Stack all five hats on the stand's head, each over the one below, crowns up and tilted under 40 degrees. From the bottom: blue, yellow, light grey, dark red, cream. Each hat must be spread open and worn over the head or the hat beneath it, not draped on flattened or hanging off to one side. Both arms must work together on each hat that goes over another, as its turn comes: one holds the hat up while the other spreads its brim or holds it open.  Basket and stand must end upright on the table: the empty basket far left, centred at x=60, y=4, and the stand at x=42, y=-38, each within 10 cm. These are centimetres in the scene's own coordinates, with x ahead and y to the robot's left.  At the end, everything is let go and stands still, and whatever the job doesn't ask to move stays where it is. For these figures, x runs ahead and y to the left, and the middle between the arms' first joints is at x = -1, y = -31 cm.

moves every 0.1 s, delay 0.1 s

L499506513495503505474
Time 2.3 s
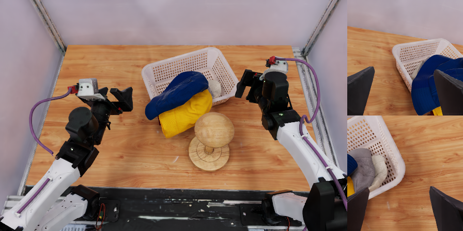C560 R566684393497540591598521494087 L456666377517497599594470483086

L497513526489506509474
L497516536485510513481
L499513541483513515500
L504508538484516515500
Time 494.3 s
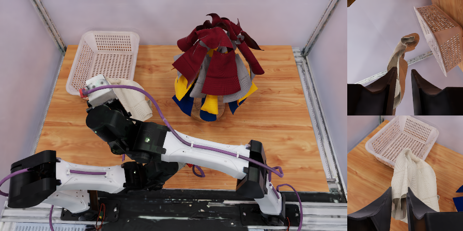C560 R452650356458520589588485545019 L481688354509519598457589487021

L502502502
L502502502
L501502502
L501501502
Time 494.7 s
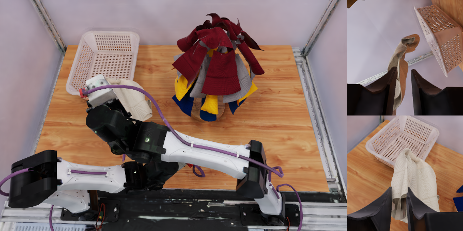C560 R452650356458520589588485545019 L482688354509519598456589487021

hold
hold
hold
hold
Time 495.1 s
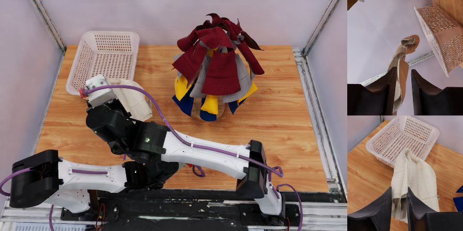C560 R452650356458520589588485545019 L482688355509519598455588487021

L499498502
L498496505
L496495508
L495494509
L495494508
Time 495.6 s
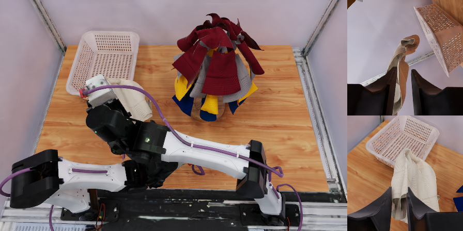C560 R452650356458520589588485545019 L481688356508520598454588486021

L495494507
L495494506
L495494506
L495494506
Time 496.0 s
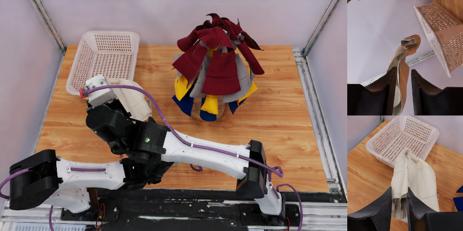C560 R452650356458520589588485545019 L480688359508520598454588486021

L495494505
L496494503
L497493501
L497494500
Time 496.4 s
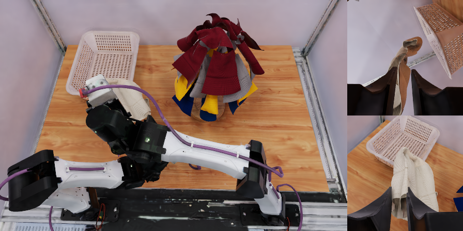C560 R452650356458520589588486545019 L479688360509520597453587486021

L497494500
L497494500
L496494500
L496495500
L497496500
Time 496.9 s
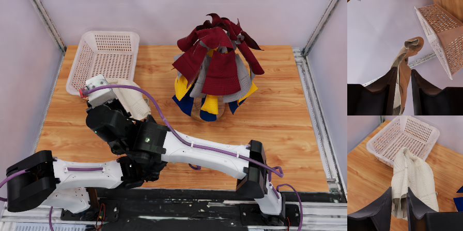C560 R452650356458520589588486545019 L479686360510520598455588487021

L498499500
R501502500
R501502500
R501502500
R501502500
R501502500 L499502499
R501502500 L499504497
R501502500 L498507496
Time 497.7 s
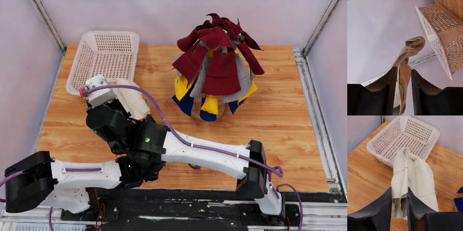C560 R452650356458519589588486545019 L478686360510519598455588487021

R501502500 L497509496
R501502500 L497510496
R501502500 L497510496
R501502500 L498509496
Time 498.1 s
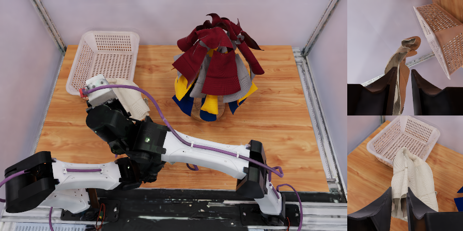C560 R452650356458519589588486545019 L477689360510520598455588487021

R501502500 L498509497
R501502500 L498510497
R501502500 L498509497
L499507497
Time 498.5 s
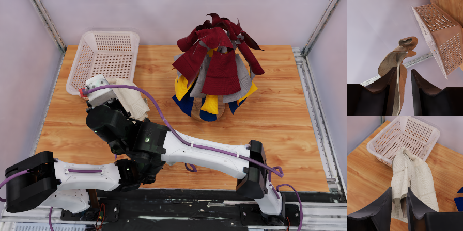C560 R452650356458519589588486545019 L476691359510519598455588487021

R501502500 L500504498
L501503498
L501503498
L501503498
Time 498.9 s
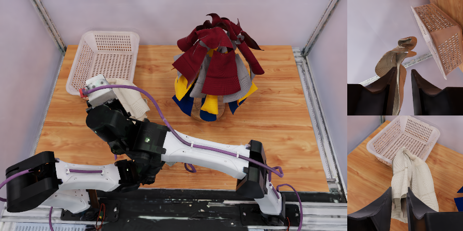C560 R452650356458520589588486545019 L476691359510519598456589487021

L501502498
L500501498
hold
hold
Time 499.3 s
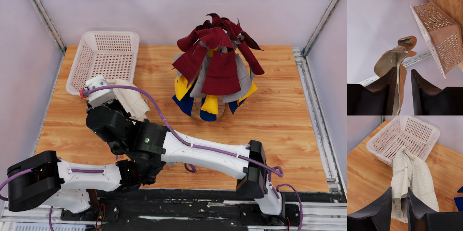C560 R452651356458520589588486545019 L476692359509519598455588487021

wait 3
L499500503
L498499506
L497499507
L497499509
L497499511
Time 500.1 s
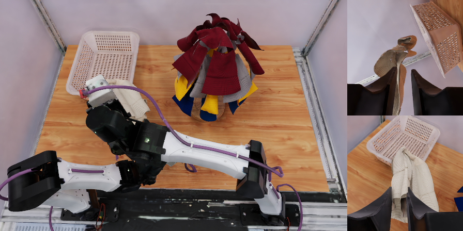C560 R452651356458520589588486545019 L475692359508519598456589486021

L497499511
L498498509
L499498506
L500498505
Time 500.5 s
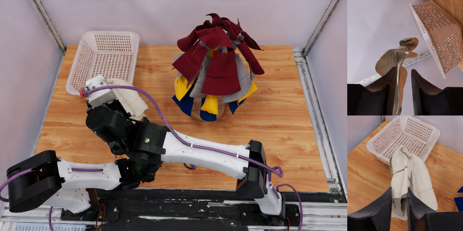C560 R452651356458520589588486545019 L474692361508519598455588486021

L500498504
L500498504
L499498504
L499498504
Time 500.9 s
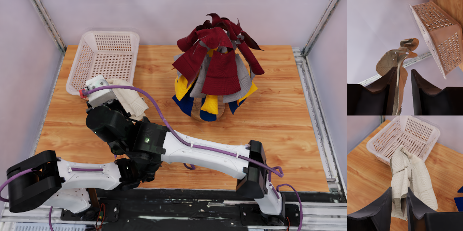C560 R452651356458520589588486545019 L475692361509520598455588486021

L499498502
L500498501
L500498500
hold
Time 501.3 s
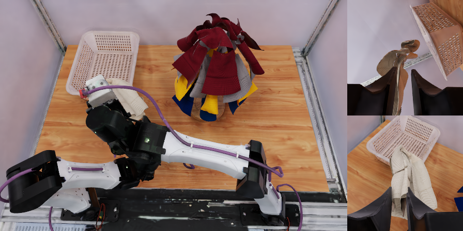C560 R452651356458520589588486545019 L475692362509520598454588487021

hold
hold
hold
hold
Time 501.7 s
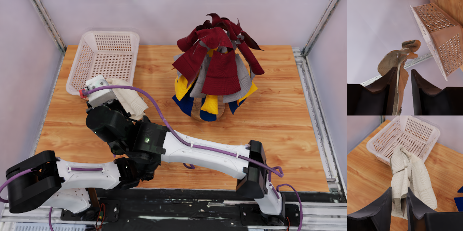C560 R452651356458520589588486545019 L475692362510519598455588487021

hold
L497498498
L495495496
L493494494
L492494492
L491496491
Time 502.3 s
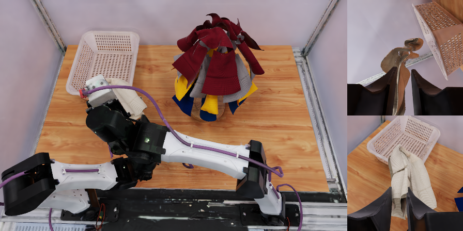C560 R451650356458519589588486545019 L473689362510518598457589488021

L492498490499499503500
R502502500 L493500492499499503500
R502502501 L495502495499498503500
R502502501 L495503497499498503500
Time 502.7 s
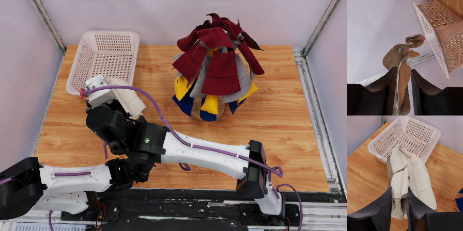C560 R451650356457519589588487545019 L472688360512519598456589488021

R502502501 L496503497499497502500
R501502500 L496502497
R501502500 L497501498
L497500498
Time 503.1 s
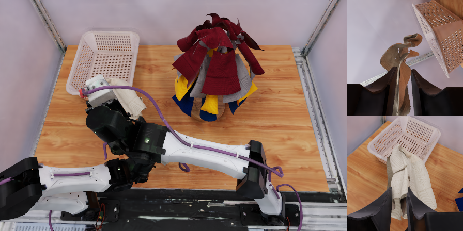C560 R451650356458519589588487545019 L472689360512520597455588487021

L497498499
L497497499
L497497500
L498496501
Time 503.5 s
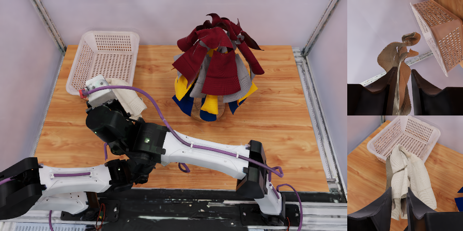C560 R451650356458520588588486545019 L471689359510521597454588486021

L499496501
L500497501
L501497501
L501497501
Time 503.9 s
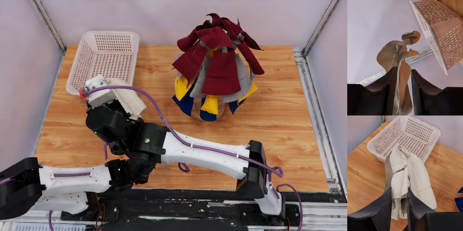C560 R451650356458520588588486545019 L471689359509520598454588486021

L501497501
L504497503501500499484
L506497504501500499484
L508498506501500500489
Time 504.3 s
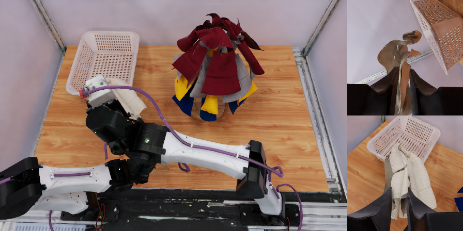C560 R451651356458520588588486545019 L471689359509520598455588486010

L508498506
L509498507
L509498507
R499498500 L509498508
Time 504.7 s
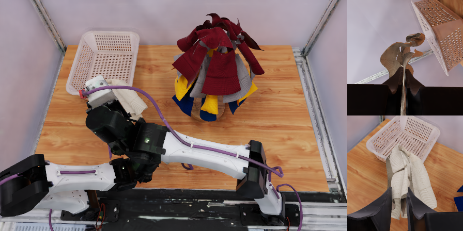C560 R452651356458520588588485545019 L473689360508519598455588486003

R499498500 L509498508
R499498500 L507499507
R499497500 L505499505
R499497500 L504500504
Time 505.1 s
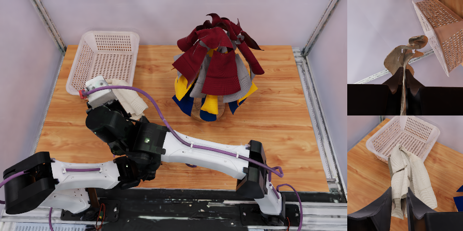C560 R452651356458521588588485545019 L475688361507519598456589486003

R499497500 L504500504499503500500
R499498500 L504500504499503500500
R499498500 L504500504499503500500
R499498500 L504501503499503500500
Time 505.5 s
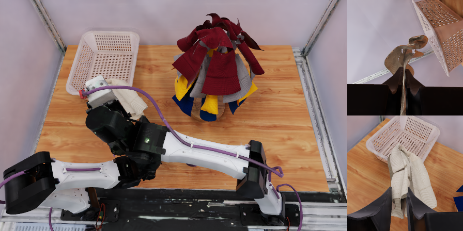C560 R452651356458520588588485545019 L474688362506519598456588486003

R500498501 L505501502499504500500
L506501501499504500500
L505501500499503500500
L503501500
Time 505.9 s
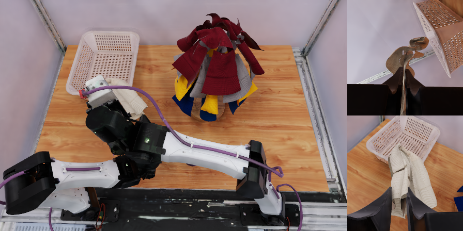C560 R452651356458520588588485545019 L475688362508519598455588486003

L502501499
hold
hold
hold
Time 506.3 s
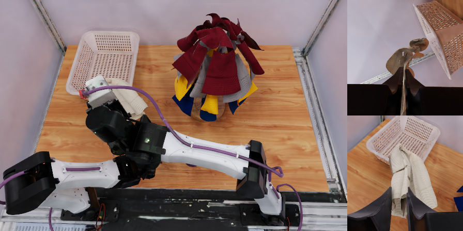C560 R452651356458520588588485545019 L475688363509520598455588487002

L500500499500500500496
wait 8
L497505499499499498514
L495509499497498497510
L493512499494497495509
L492513500492496494500
L491515500491495493514
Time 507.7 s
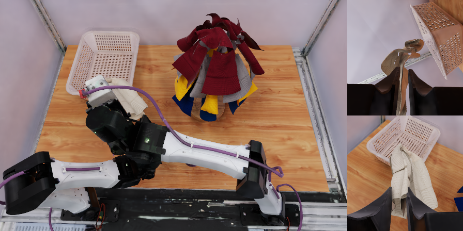C560 R451651356458520588588486545019 L474690362508523597458589483013

L490517500492495493514
L490518500493495495510
L489517500492495495500
L490515501491494494500
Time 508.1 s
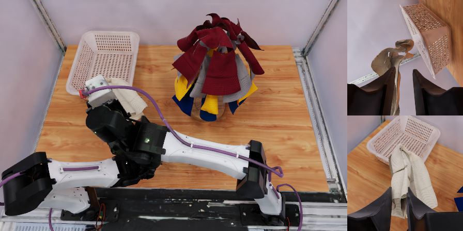C560 R451651356458520588588486545019 L473693362506528596464590476026

L492512501493495495500
L492511501493495495500
L491513500492495495500
L492511501493496496500
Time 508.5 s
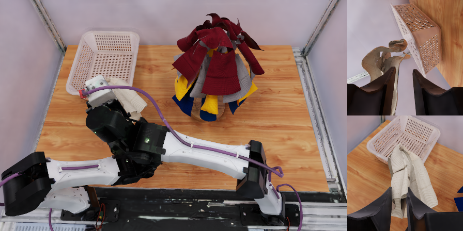C560 R451651356458520588588486545019 L472695362504533594470590470026

L492511502492495496500
L491512501492495496500
L492510501493496497500
L493509501495497498500
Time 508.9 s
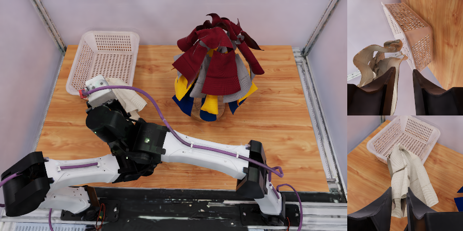C560 R451651356458520588588486545019 L470697362502538592476590464026

L495508500496498500500
L496505501
L496504501
L497503501
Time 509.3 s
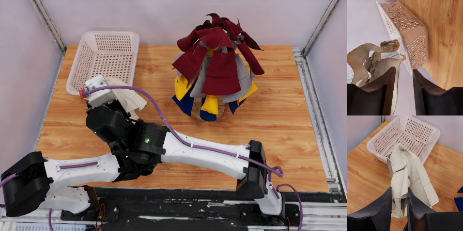C560 R451651356458520588588486545019 L470698362501540591478589461026

L497503501
L498502501
hold
hold
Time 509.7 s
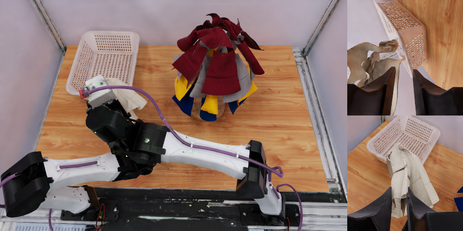C560 R451651356458520588588486545019 L469699362501542591478589459026

hold
hold
L498498504
L496496509
L495494512
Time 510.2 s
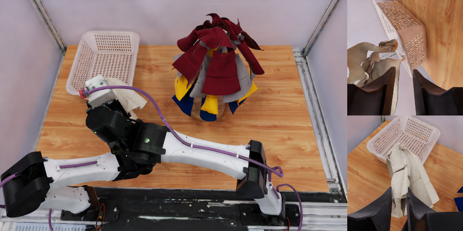C560 R451651356458520588588486545019 L468699362500542591478588459026

L496492512
R498499499 L501491509501503499500
R497498499 L505492506501504499500
R497498499 L505491506502504498500
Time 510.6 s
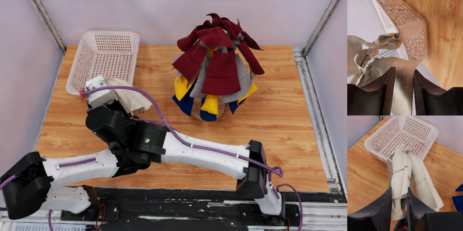C560 R452651356459520589588484544019 L465699365497543590477587457026

R497498500 L505491507502504498500
R497498500 L504490508502504497500
R497498500 L503490508502503497500
R498499499 L505491506502503497500
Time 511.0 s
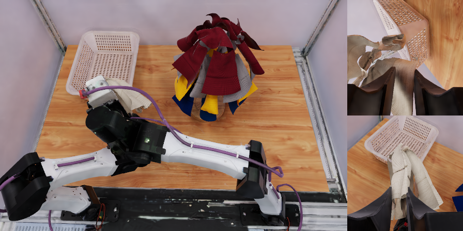C560 R452651356459520589588485544019 L464698367497543590477587457026

R498499499 L506492503502503497500
L507493502502503497500
L507493502502503497500
L507493502502503497500
L507493502502503497500
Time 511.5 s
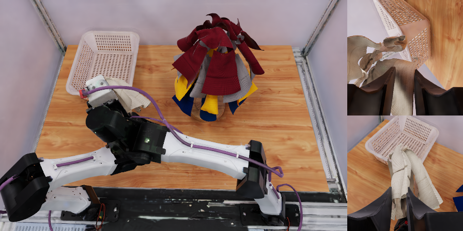C560 R452651356459520589588485544019 L464697368498543590476587457026

L506494501502503497500
L504495501502502498500
L503497500
hold
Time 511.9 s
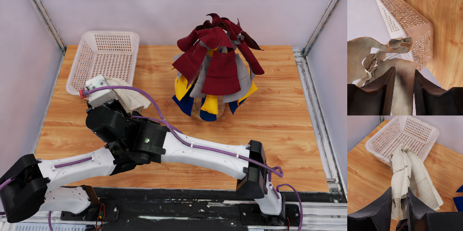C560 R452651356458520589588485545019 L465696368501542591478589460026

hold
L500502499
L500502499
L500503499
L500502499
L500503499
L499502499
L499503499
L499502499504503505500
L500501499509506509500
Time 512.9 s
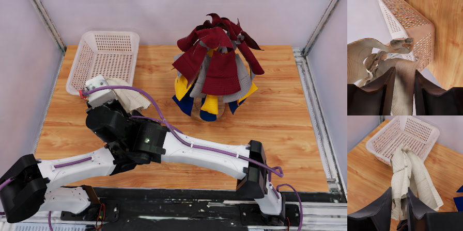C560 R452651356458520589588485545019 L466695369501541591478589461026

L501498499515509514492
L502494499518510517492
L505486500521511517485
L507482501522512516490
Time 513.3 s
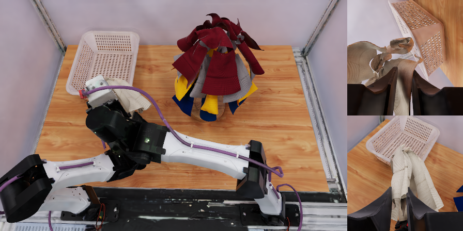C560 R452651356458520589588485545019 L466695368506529596462589476017

L506483501517508512484
L506484501512505506489
L505486501507503501494
R502499502 L502492499504501499495
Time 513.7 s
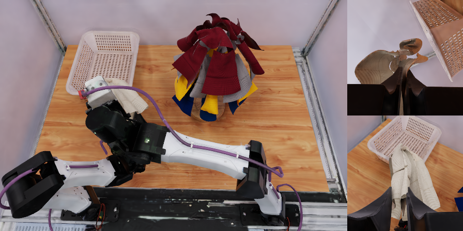C560 R451651355457520588587485546019 L468692369510518598450586489005

R502499502 L501497499
R502499503 L500499498
R502499503
R502499502
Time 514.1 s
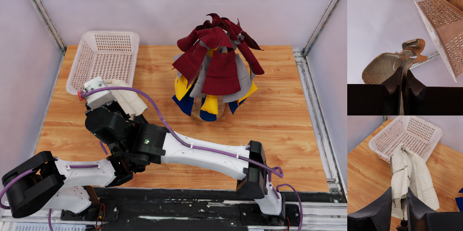C560 R451651354456520588587485547019 L469691369511516598449586491005

R502499502
R502499503 L498501499
R502499503 L497502499
R502499503 L497502499
